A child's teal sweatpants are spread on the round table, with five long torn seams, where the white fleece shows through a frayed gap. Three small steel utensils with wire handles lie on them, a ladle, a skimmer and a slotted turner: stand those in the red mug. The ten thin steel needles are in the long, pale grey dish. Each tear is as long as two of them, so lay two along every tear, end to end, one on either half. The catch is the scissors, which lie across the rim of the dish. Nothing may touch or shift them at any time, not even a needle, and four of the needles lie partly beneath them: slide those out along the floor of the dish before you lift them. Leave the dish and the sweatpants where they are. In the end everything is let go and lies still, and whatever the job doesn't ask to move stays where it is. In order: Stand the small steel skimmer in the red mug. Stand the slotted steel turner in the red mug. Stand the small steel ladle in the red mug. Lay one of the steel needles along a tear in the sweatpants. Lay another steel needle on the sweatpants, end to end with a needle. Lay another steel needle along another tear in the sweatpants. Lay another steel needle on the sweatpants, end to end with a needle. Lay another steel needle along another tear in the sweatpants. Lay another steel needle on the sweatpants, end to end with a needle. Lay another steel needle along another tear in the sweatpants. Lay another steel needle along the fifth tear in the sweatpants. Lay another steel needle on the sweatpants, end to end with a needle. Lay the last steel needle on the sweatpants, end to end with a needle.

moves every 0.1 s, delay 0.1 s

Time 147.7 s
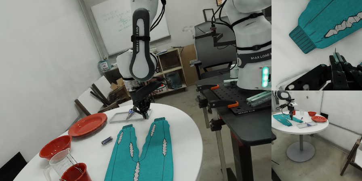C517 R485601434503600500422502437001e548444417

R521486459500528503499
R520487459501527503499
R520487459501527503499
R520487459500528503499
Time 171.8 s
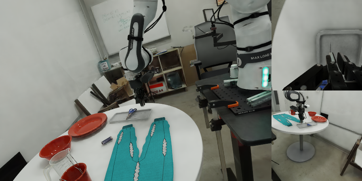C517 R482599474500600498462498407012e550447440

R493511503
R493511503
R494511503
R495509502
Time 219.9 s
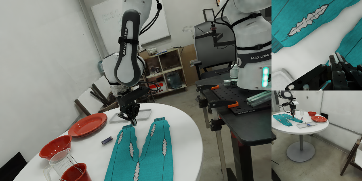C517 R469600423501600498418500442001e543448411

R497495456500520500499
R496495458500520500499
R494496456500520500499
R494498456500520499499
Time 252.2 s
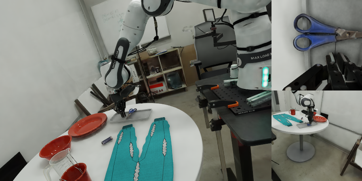C517 R447611481498600501464500407013e535476442

hold
R501501500500501500488
R501501500500501500488
R501501500500501500489
hold
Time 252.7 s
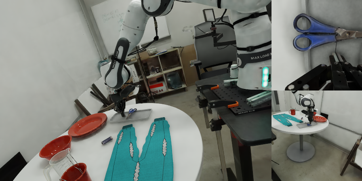C517 R447611481498600501463500407001e535476442

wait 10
R499500500
R498499501
R495498502
R492498503
R490498504
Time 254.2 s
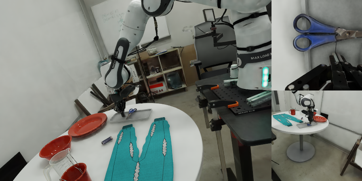C517 R446611481498600501462500407001e535476442

R488498503
R487499503
R487501502
R488503502
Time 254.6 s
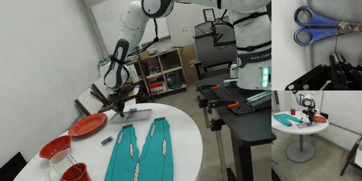C517 R444611483497600501462500407001e534478442

R488501502
R488503502
R488505502
R490505501
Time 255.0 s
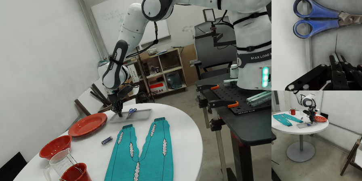C517 R441611484497600501463500407001e533480443

R493506500
R496508499
R497507499
R500500500500500500500
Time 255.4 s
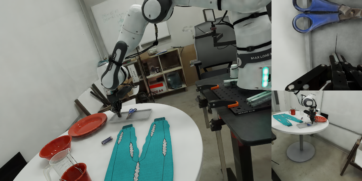C517 R440611484497600501463500407001e533482443

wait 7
R497489501
R495477502
R492461494500503500499
R489446484500505500499
R494451468499510499499
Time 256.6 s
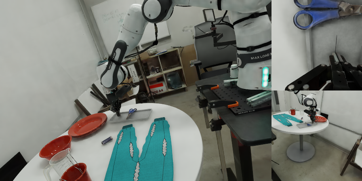C517 R438609485495600502461500408001e533481442

R502463454499513498500
R511476447499515497499
R515485457499512496500
R516487460499513497499
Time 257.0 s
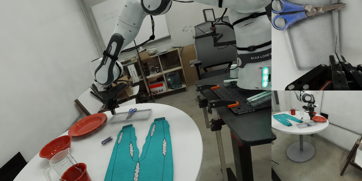C517 R435601473495600502451499413001e533475436

R517487460499514498500
R518486457500516499499
R516485464500512499500
R517484461500512499499
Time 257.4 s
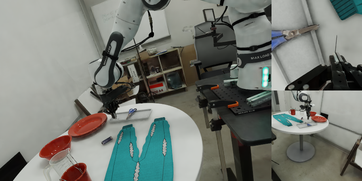C517 R437602462497600502439500421001e533471430

R519484459500514499499
R522485455499516500499
R519485462499512500499
R521485460499512499499
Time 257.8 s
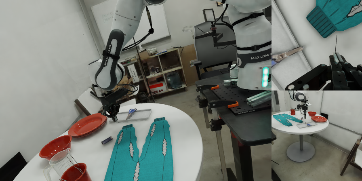C517 R440602451497600503429500430001e533466423

R522485459500514499499
R523485455500516499499
R520485462500512499499
R521485460499512499499
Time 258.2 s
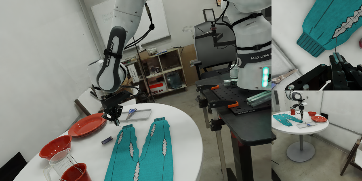C517 R444602440498600503420500440001e534463416

R522485459499513500499
R523486455499515500499
R520486462499512499500
R521486460499512499499
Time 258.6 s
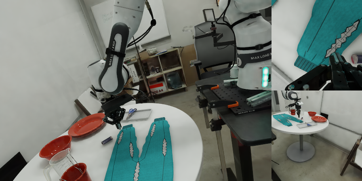C517 R448602429498600503413500451001e536459410

R521486458499514499499
R523487454499515500499
R520487462499512500499
R520487460499512500499
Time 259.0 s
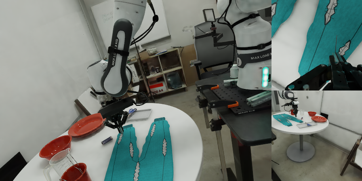C517 R452602417498600504407500464001e538457403

R521487459499513499499
R523487454499515499499
R520487461499512499499
R520487459499512499499
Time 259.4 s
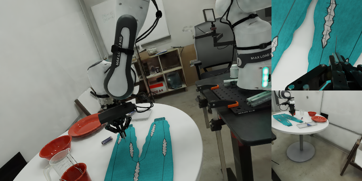C517 R456602406499600504403500477001e540455397

R521488459499513499499
R522488455498515500499
R520488462498512500499
R521488460499512499499
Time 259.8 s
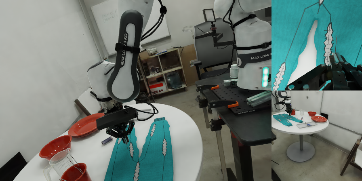C517 R460602395499600504400499491001e542454390

R521488459499513499499
R522488456499514499499
R520488461498512499499
R519495467498509499499
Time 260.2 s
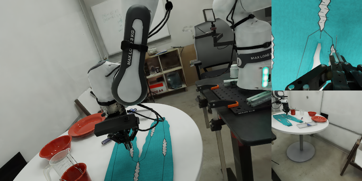C517 R464602384499600504400498504001e545453384

R516501475498507499499
R514505480499506499499
R512507482499505499499
R509509485499503499499
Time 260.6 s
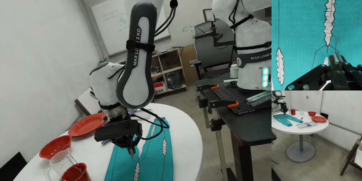C517 R467603377499600504401498512001e547454381

R506509488
R505509490
R503508490
R502506489
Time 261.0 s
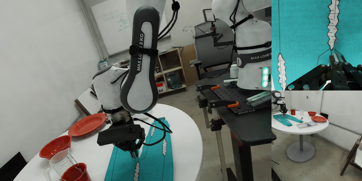C517 R469606377499600505401498514001e546455379

R502506488
R501506487
R500504486497499499499
R500502486497499499499
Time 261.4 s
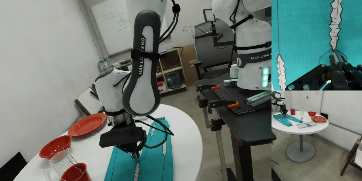C517 R469608377499600505401498514001e546457379

R499500487497499498499
R499499487497499498499
R499499487497499498499
R500499488497499498499
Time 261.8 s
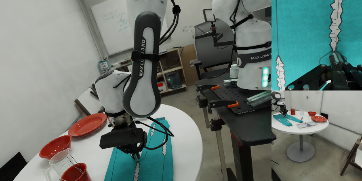C517 R469609377499600505401498514001e545457378

R501499490498500498499
R502499494
R502499497
R502499499
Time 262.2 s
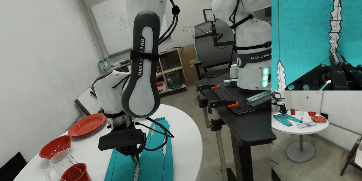C517 R469609374499600503401499514001e545457379

hold
hold
hold
hold
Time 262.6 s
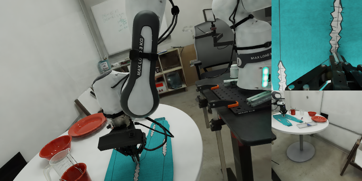C517 R469609374500600503401500514001e545458379

R500499500500500500514
R500499500500500500512
R500488500500500500510
R500477500
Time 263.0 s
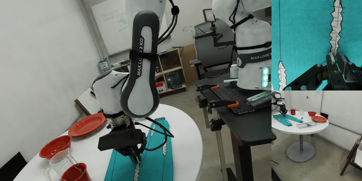C517 R469609374500600503401500514013e545457379

R506456501500500500539
R512438504500500500540
R530430510501499500539
R548429513502499500529
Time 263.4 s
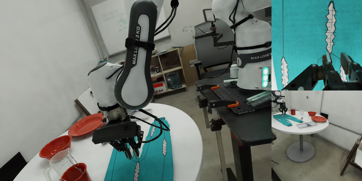C517 R468600373500600501401500514029e549452381

R547449512502499500520
R558456513502499500511
R564460516
R571458519
